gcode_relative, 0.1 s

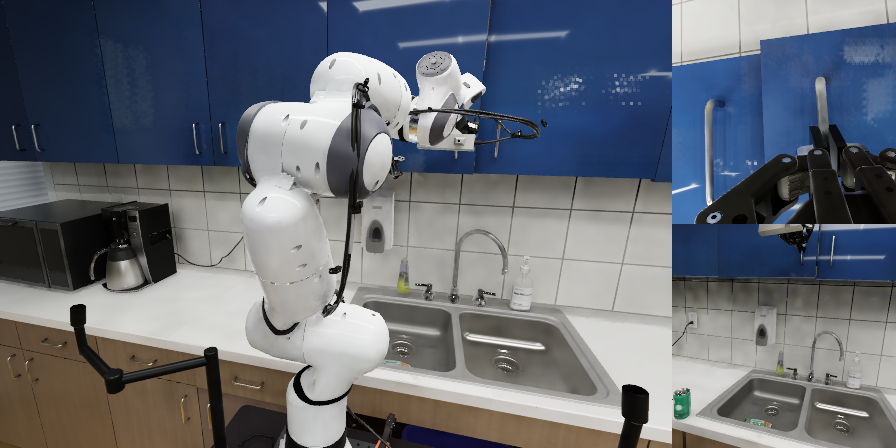R 562 -235 856, 87 -20 -45, 23 97 0, 8. Camera -513 -185 878, 93 27 -25, 27 -96 0

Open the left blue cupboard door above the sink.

G91 G1 X-25.9 Y9.0 Z0.1 A0.0 B0.3 C-1.6 S0.5
